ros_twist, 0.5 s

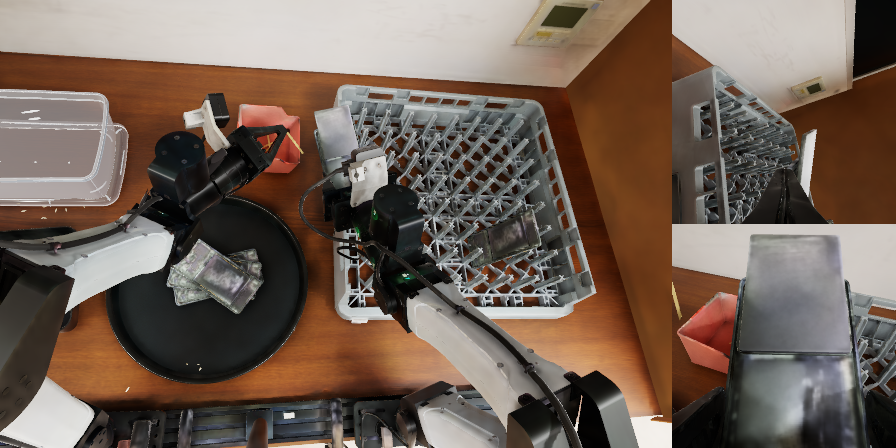R 385 -129 184, 91 24 -35, 28 -96 6, 73. L 435 -14 220, 72 -69 -8, -22 -33 92, 1. Camera 48 -12 760, 39 -15 -91, -3 -99 15

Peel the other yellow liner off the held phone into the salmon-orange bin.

right_twist: {linear: {x: 0.001, y: -0.001, z: 0.001}, angular: {x: 0.00, y: 0.00, z: -0.01}}
right_gripper: {position: 0.054}
left_twist: {linear: {x: 0.005, y: 0.001, z: -0.003}, angular: {x: 0.01, y: -0.01, z: -0.01}}
left_gripper: {position: 0.000}
